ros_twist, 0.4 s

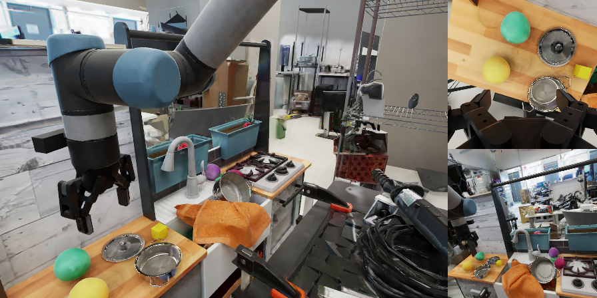R 601 296 279, 1 0 -100, 36 -93 0, 85. Camera 181 459 550, 61 -72 -34, -76 -65 0

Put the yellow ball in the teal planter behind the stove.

twist: {linear: {x: -0.025, y: 0.075, z: -0.094}, angular: {x: 0.00, y: -0.01, z: 0.18}}
gripper: {position: 0.085}
